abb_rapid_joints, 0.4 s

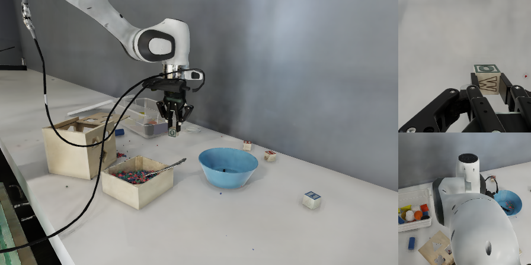R joints -6 10 -5 -116 2 127 -33, 575 -107 104, 1 2 -100, -36 93 1, 29. Camera 66 -736 362, 67 67 -32, 71 -70 5
MoveAbsJ [-6.2,10.3,-4.9,-116.3,2.1,127.3,-32.6], vmax, fine, tool0;
g_MoveTo 29.2;

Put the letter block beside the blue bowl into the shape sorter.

MoveAbsJ [-6.2,-3.6,-3.8,-124.2,-0.7,121.2,-40.2], vmax, fine, tool0;
g_MoveTo 0.0;
